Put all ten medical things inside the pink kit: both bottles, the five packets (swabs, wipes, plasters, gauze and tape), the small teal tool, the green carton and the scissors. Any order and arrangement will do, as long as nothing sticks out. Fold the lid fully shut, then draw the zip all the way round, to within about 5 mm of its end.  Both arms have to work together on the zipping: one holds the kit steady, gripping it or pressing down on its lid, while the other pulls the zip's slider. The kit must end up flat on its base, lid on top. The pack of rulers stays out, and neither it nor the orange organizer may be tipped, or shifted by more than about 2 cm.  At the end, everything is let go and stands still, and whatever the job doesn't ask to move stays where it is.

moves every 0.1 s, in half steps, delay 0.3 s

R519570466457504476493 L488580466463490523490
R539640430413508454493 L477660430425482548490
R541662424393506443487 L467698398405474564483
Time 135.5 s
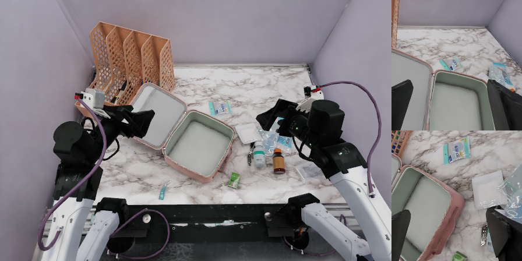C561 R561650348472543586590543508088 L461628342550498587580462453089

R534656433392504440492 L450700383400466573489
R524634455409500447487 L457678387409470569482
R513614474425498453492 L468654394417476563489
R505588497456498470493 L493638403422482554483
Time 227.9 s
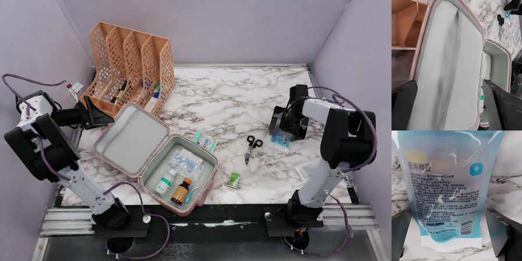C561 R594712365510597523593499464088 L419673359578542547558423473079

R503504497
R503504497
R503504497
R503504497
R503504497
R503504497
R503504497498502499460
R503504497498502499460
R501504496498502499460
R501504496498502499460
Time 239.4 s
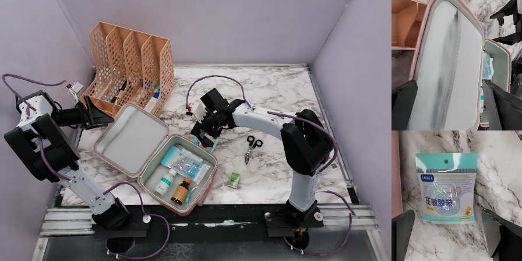C561 R510702357456588519543502590078 L419673359578542547558423473079

R508552479493498494500
R510542478493498494500
R510528484495500497500
R510518492497500497500
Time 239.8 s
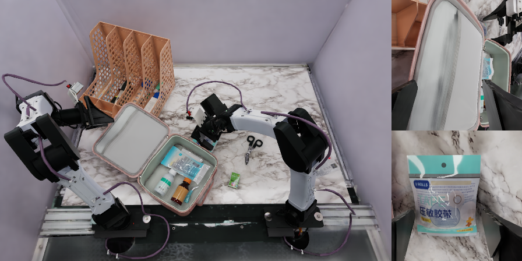C561 R510709357457588518543502590078 L419673359578542547558423473079

R508516492
R507516489
R507516489
R507516489
R507516489
R507516489
R507516489
R506514491
R503510495
R501508498
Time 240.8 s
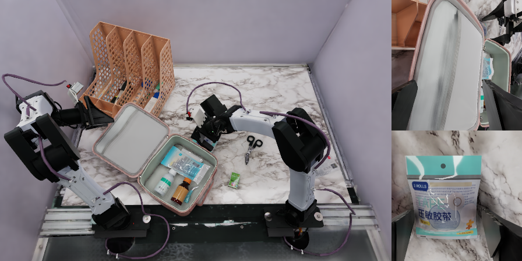C561 R510710356457589518543502590078 L419673359578542547558423473079

R501506498
R501506498
R501506496
R501506496
R501506496
R501506496
R501506496
R501506496
R501506498
R502506499500502500460
R502506499500502500460
R503506495498502499460
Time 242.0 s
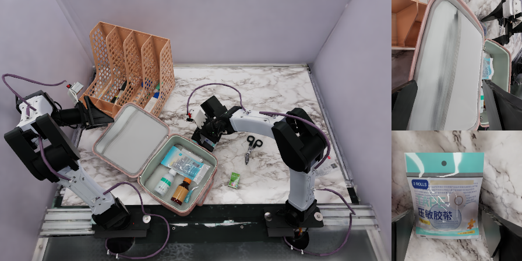C561 R511711356458589518543502590078 L419673359578542547558423473079

R504506493496500499460
R504506493496500499460
R504506493496502499460
R502504492
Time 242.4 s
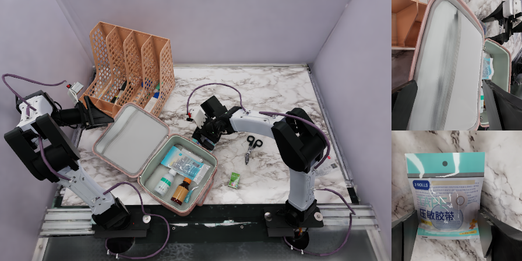C561 R511711356457589519543502590066 L419673359578542547558423473079

R504506493
R504504493
R504506493
R504506493
R504504493
R504506493
R504506493
R502504492
R504506493
R504504493
R504504493
R502504492
R521480477488500491490
R537456462479500484490
R539410461479500484490
R535364468481500487490
R519334491495502497490
R500308515509502506490
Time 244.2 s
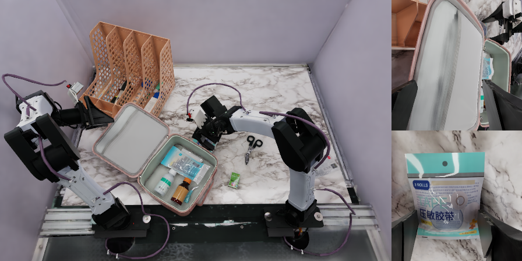C561 R512710355460590516543504590066 L419673359578542547558423473079

R489324526517502515490
R486350531521502516490
R495396519515502512490
R503424511510502509490
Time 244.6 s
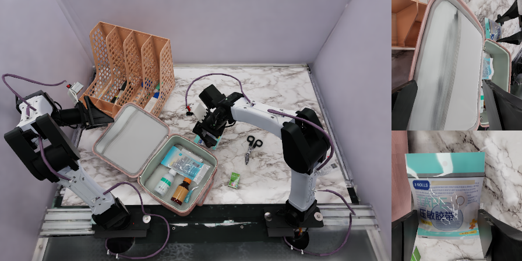C561 R513696354464593510543507590066 L419673359578542547558423473079

R507436506509502506490
R504436507511502507490
R504434509510502509490
R501434511512502509490
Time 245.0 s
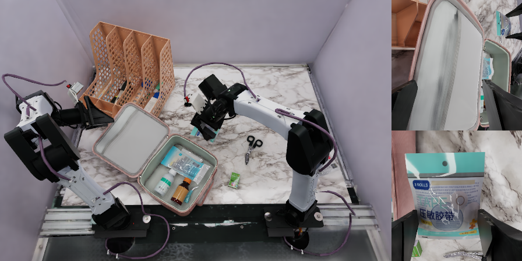C561 R511688356461591513542505590066 L419673359578542547558423473079

R501436511512502509490
R502448509511502507490
R501472504505502503490
hold
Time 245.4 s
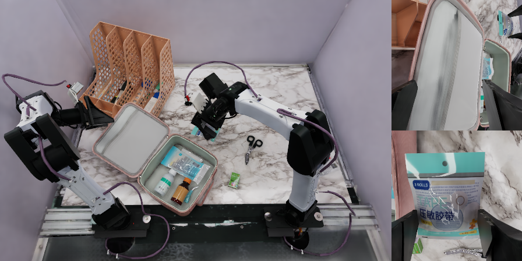C561 R511685356460591514543505590066 L419673359578542547558423473079

R502516499
R502518499
R502518501
R499518502
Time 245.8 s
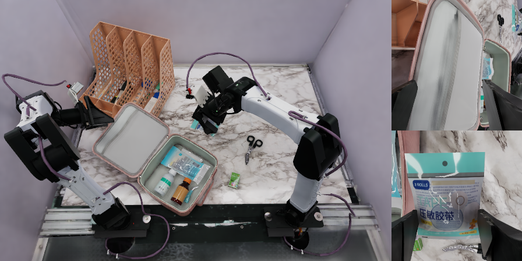C561 R511677357457588519543502590066 L419673359578542547558423473079

R499518502
R499516502
R499512502
R499506502
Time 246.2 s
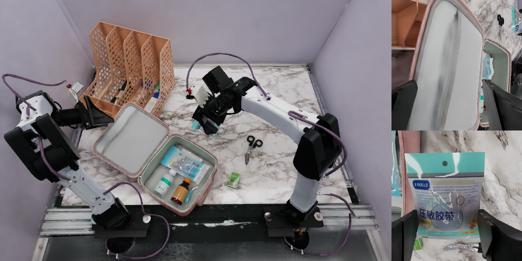C561 R511678357457588518543502590066 L419673359578542547558423473079

hold
hold
hold
R474500466501514498490
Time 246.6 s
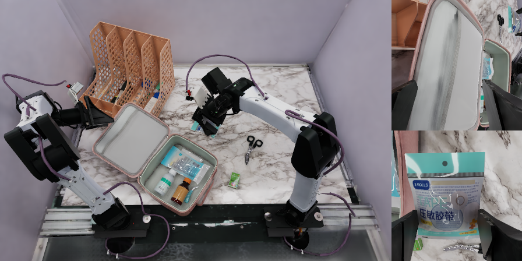C561 R511680357458589517543503590066 L419673359578542547558423473079

R448502432502530494490
R422504395502530494490
R405500367502522494490
R400490376505514503490
R401484395510510511490
R419514437510506515490
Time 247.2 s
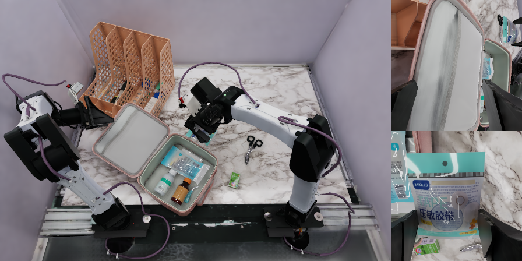C561 R506682350464591519550501587066 L419673359578542547558423473079

R437544473512500518490
R470582496507502512490
R491604504503502505490
R500592500500502500490
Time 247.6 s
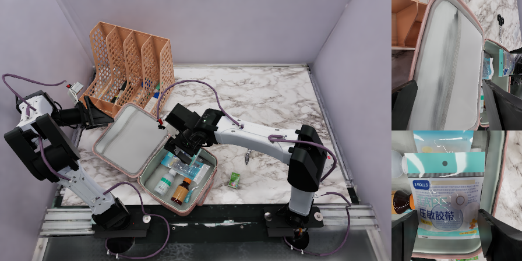C561 R490684330462590520548501588066 L419673359578542547558423473079

R505572497499502496490
R505538497
R502514499500502500490
R502506499502502501514
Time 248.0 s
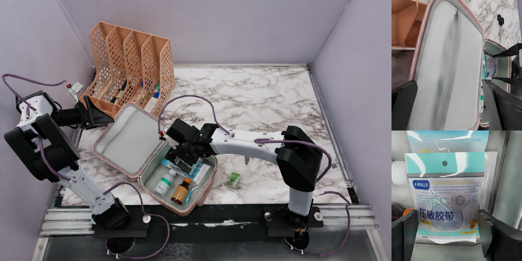C561 R490699328464591519548500588066 L419673359578542547558423473079

R502502501502502501509
R500502500502502501508
hold
hold
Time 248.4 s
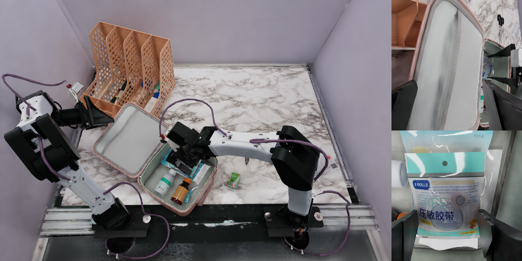C561 R491702327464592519548500588071 L419673359578542547558423473079

hold
hold
R502502499
hold
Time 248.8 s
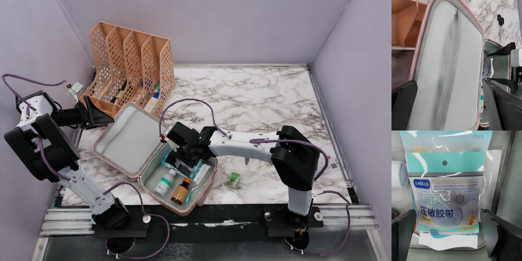C561 R491702328464591519548500588075 L419673359578542547558423473079

hold
hold
hold
hold
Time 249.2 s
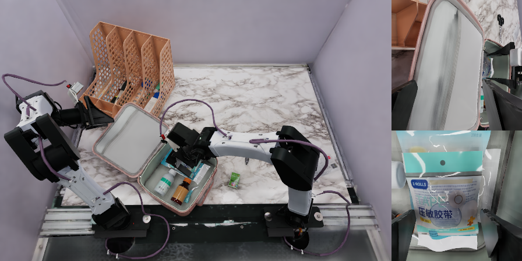C561 R491702328465591520549500587075 L419673359578542547558423473079

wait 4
R524450488494504490500
R546404475487508480500
R555372494489530487500
R553352520496552501500
R591392540498584506491
R632440558493608502491
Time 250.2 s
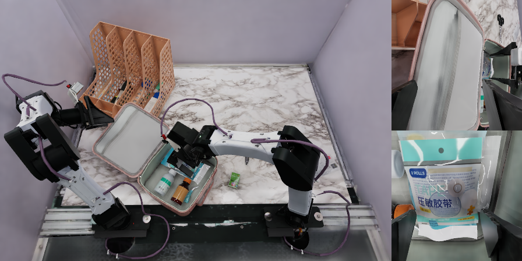C561 R493698326470594518551500586075 L419673359578542547558423473079

R666480562488620497488
R683504552482622491494
R679508549482618491490
R669504551485614494494
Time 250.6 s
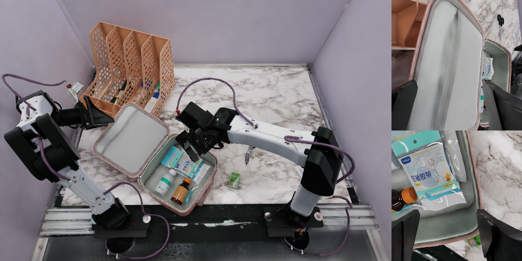C561 R504681333473592528578504562066 L419673359578542547558423473079

R661518555488610497494
R657534556490608497500
R653556555490600497500
R646568557492596498500
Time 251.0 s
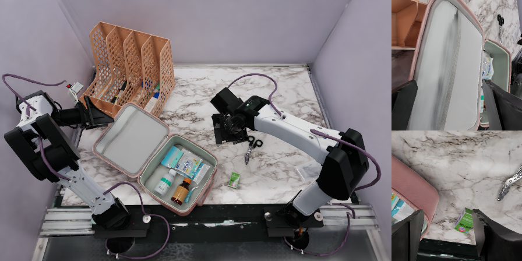C561 R527682342490594532599505515056 L419673359578542547558423473079

R608576547496568499500
R573586536497544497500
R536582505491518494500
R518572486486504492500
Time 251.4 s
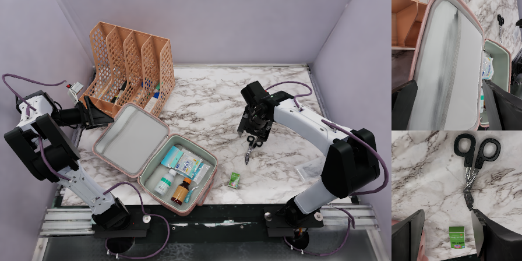C561 R554689352508596528590505457054 L419673359578542547558423473079

R512544487489502493500
R510526492493500494500
R509516496495500497500
R509514496495500497500
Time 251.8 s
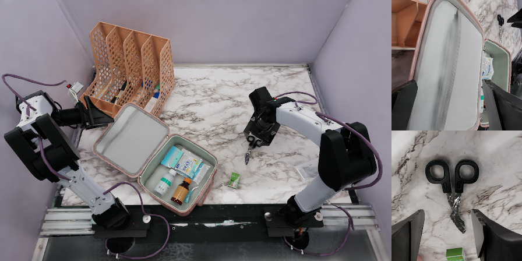C561 R560700353513597523585502447054 L419673359578542547558423473079

R510514494493500494500
R510514492493500494500
R510512492493500494500
R510508492495500497500
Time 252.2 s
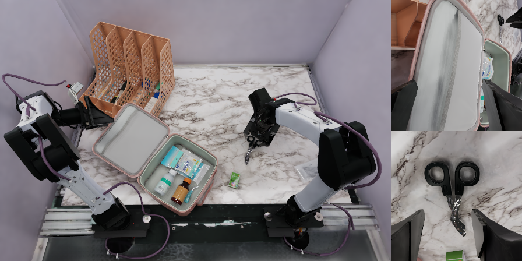C561 R560701353512596523584502447054 L419673359578542547558423473079

R508504494
R505502495
R503500495
R502500494
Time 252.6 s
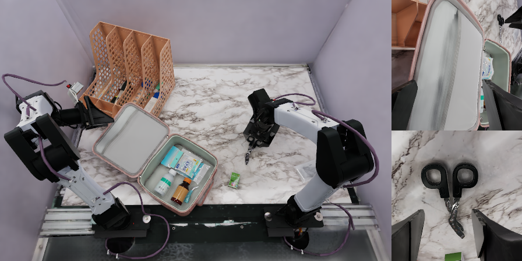C561 R561702353514597522584500446054 L419673359578542547558423473079

R502500494
hold
hold
hold
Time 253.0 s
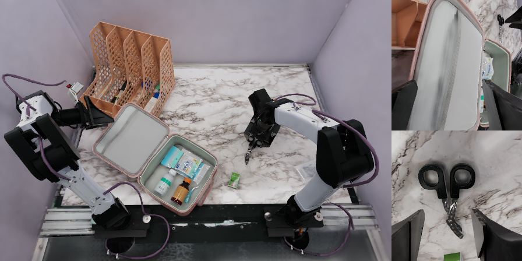C561 R562702353514597521584500446054 L419673359578542547558423473079

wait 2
R491522504
R482546506504498501500
R482558504
R486556505504500501500
R485538510506500502500
